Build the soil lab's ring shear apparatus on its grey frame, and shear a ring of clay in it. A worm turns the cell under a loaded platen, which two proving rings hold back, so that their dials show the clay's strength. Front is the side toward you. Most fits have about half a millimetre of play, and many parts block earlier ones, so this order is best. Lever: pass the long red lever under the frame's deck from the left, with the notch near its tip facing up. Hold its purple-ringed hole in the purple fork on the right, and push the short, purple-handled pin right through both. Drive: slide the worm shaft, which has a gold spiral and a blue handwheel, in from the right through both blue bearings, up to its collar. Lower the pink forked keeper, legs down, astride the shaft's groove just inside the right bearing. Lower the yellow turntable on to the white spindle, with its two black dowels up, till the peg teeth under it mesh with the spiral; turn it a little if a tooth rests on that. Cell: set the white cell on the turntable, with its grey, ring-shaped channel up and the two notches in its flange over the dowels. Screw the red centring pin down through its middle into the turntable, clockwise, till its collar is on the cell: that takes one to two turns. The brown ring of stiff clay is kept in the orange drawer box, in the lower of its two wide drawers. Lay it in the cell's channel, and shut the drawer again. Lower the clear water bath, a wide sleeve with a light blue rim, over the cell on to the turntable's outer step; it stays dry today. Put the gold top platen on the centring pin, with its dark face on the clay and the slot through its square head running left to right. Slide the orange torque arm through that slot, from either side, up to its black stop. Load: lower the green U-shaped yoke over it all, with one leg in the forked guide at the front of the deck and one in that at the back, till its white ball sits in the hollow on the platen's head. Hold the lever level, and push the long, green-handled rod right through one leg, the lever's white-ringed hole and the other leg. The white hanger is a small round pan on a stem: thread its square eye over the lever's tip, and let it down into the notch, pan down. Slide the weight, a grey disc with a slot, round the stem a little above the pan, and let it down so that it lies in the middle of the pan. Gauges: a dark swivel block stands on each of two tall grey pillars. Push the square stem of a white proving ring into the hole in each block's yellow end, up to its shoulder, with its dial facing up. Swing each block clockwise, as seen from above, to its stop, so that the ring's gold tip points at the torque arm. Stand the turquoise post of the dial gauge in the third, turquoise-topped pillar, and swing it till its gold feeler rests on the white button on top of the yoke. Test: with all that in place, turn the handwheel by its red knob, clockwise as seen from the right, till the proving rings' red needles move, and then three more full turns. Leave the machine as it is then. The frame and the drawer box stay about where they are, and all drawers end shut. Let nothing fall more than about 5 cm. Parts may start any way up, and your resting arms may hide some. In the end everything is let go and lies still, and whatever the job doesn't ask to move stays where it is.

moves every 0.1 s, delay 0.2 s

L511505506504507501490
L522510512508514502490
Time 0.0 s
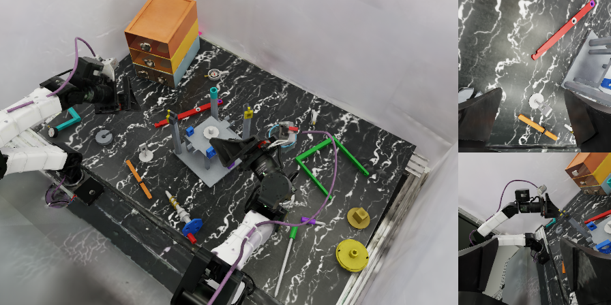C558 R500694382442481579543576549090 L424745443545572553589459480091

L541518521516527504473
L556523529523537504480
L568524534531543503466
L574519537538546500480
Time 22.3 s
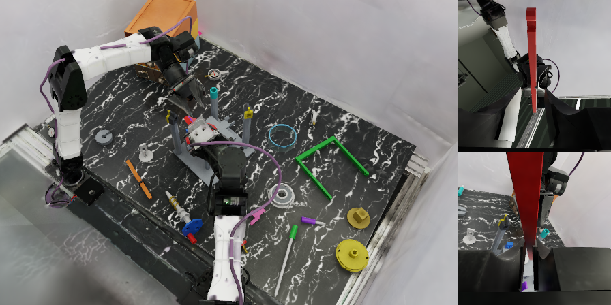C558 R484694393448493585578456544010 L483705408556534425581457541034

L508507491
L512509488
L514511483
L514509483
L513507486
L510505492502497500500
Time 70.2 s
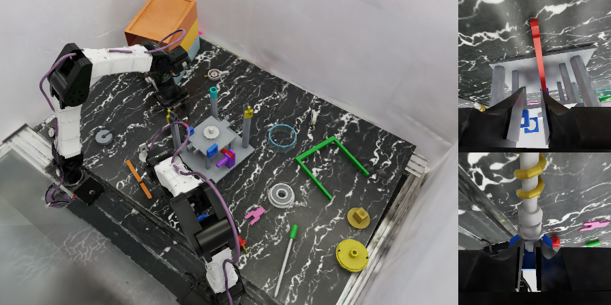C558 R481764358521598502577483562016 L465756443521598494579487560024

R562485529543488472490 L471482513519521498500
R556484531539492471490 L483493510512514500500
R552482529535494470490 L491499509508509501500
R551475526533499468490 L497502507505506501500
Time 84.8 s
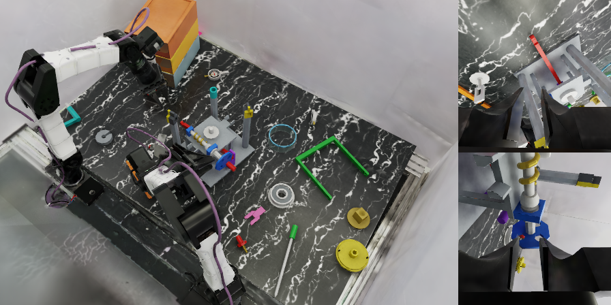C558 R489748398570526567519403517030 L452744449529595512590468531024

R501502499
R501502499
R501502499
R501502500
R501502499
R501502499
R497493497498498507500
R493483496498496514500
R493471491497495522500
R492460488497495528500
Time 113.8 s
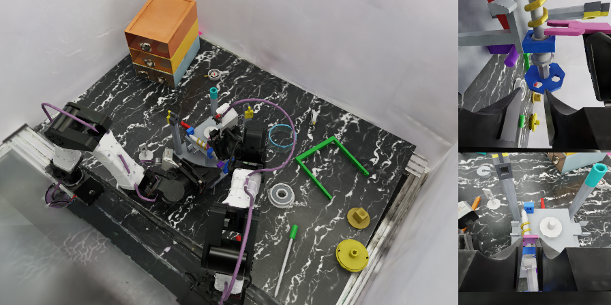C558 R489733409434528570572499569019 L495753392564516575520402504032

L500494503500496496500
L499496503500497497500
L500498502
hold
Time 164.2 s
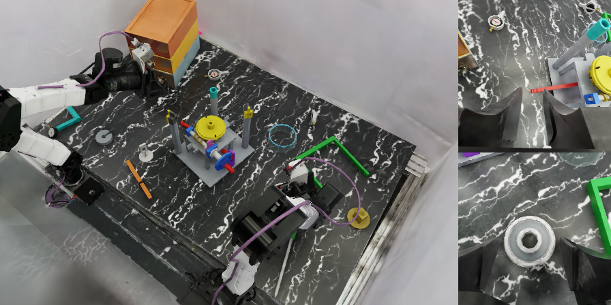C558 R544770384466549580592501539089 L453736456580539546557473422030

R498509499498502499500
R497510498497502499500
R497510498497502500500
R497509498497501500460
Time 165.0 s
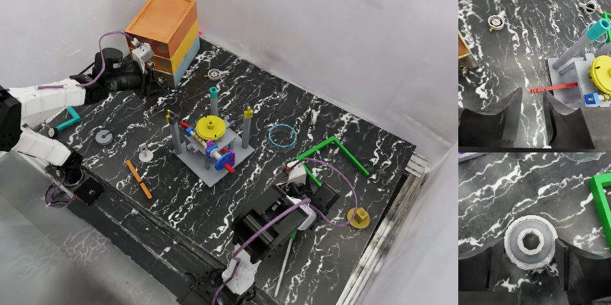C558 R544773385467550580593501537072 L453736456580539546557473422030

R500502499499500499460
R500493499
R500485499
R500479499
R500473499
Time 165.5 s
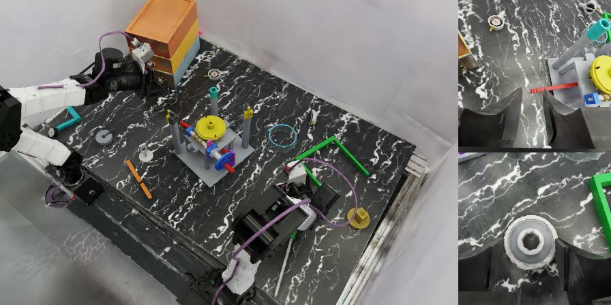C558 R544773385468550580593501537072 L453736456580539546557473422030

R501473501
R502474504503499499490
R504476507504499498490
R504478507505498498490
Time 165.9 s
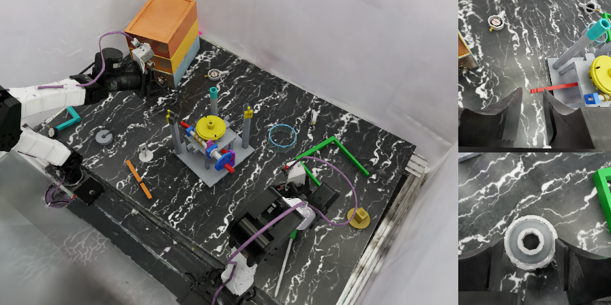C558 R543771383468554578593504536072 L453736456580539546557473422030

R504478508505498498490
R505478509506498498490
R505479509506498498490
R502484506505498499490
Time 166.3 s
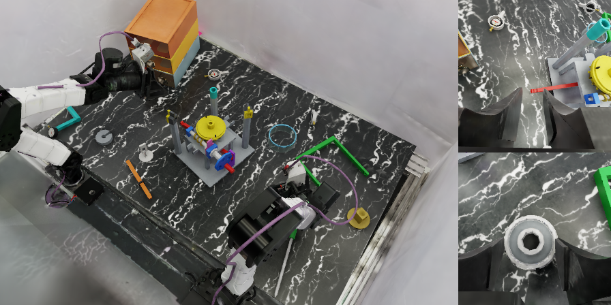C558 R543770383468554578593505535072 L453736456580539546557473422030

R498492503503498500490
R496498500
R497501499
R498501500
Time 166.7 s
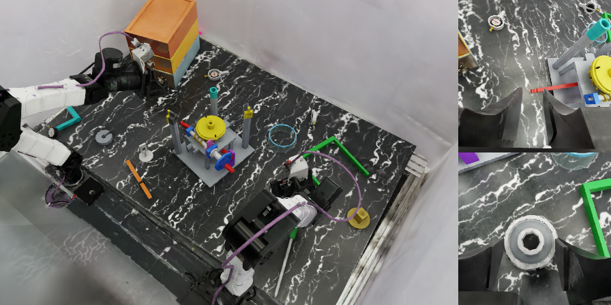C558 R544766385469552579593501536072 L453736456580539546557473422030

hold
hold
R500502499
R500502499
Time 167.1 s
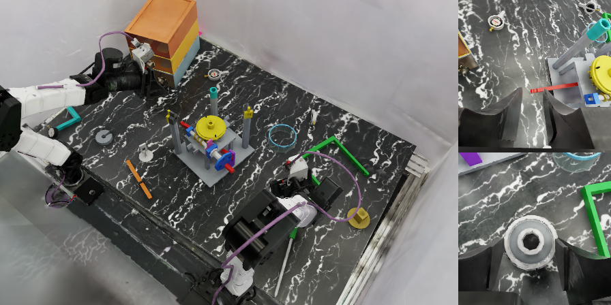C558 R544765385468551580593501537072 L453736456580539546557473422030

R500502499
R500502499
R500502499
R500502499
R494492502499500499490
R488482504498500498490
R476465509497500497490
R468452513496502496490
R462445517494506498490
R462443519493510500490
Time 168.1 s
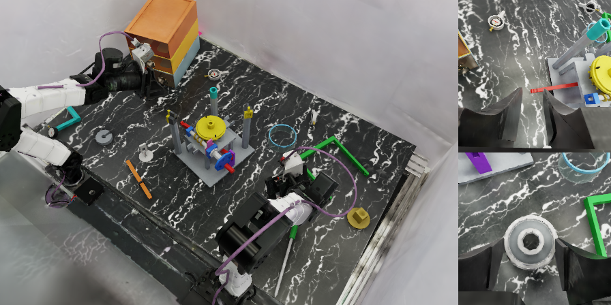C558 R538760387466551579591498541072 L453736456580539546557473422030

R462445521493514502490
R462448522493517503490
R465454526495519502490
R468458531496520501490
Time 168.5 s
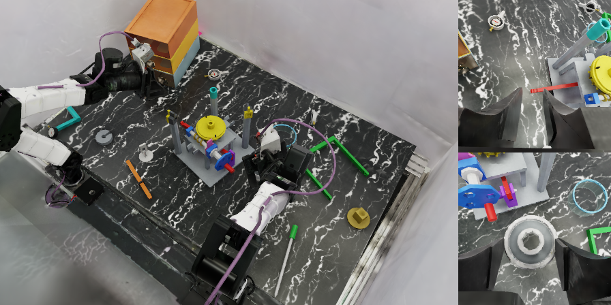C558 R523741393466552578591496542072 L453736456580539546557473422030

R477467534498520499490
R484474536500520499490
R491481536501519498490
R492490539501518499490
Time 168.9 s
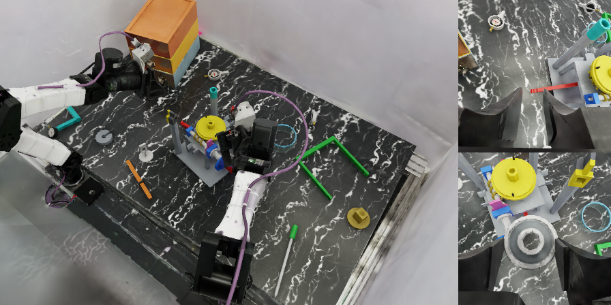C558 R507729401470554579593498537072 L453736456580539546557473422030

R489490543502516500490
R486487547505515500490
R492485540507513500490
R490485540508513501490
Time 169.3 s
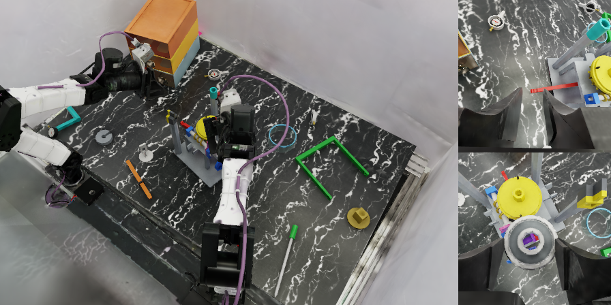C558 R499728409476557578595499530072 L453736456580539546557473422030

R490485539508512502490
R491485539508511502490
R488487536508510502490
R491488532508510502490
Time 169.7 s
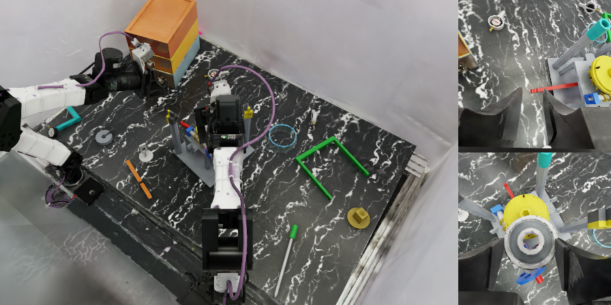C558 R493728417478557579596500526072 L453736456580539546557473422030

R496486527508510502490
R500490525508509502490
R505493521508509501490
R506496520508508500490
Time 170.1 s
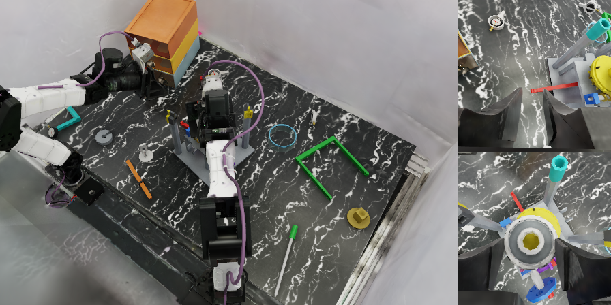C558 R487730422478556580597503525072 L453736456580539546557473422030

R506497517507508500490
R506501515506507500490
R506506512505507500490
R506508511504507499490
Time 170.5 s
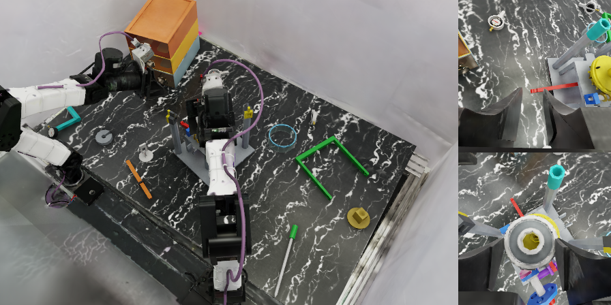C558 R487729424478553582597503524072 L453736456580539546557473422030

R506509510503507499490
R506507511503507499490
R506506510504507499490
R506507510503507499490
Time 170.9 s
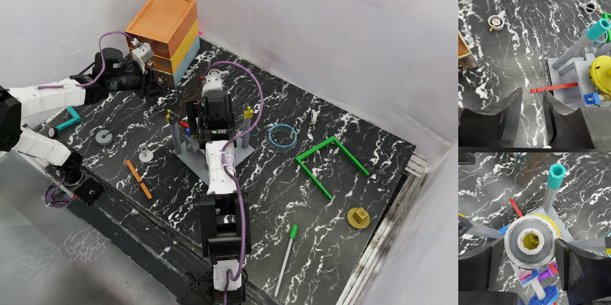C558 R487730424478552582597503524072 L453736456580539546557473422030

R506507509503507499490
R506504510503507499490
R507503510503507499490
R507502509503507500490
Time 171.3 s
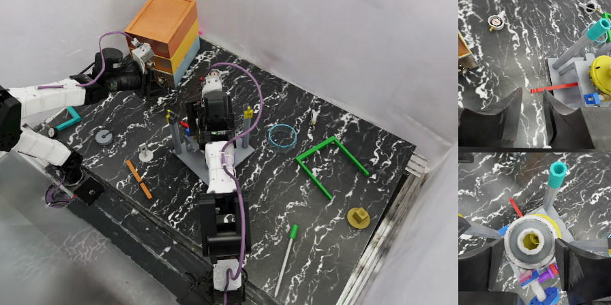C558 R487731424479552583597503523072 L453736456580539546557473422030

R507503509503506500490
R507503509503506500490
R506502508503506499490
R505501506502505499490
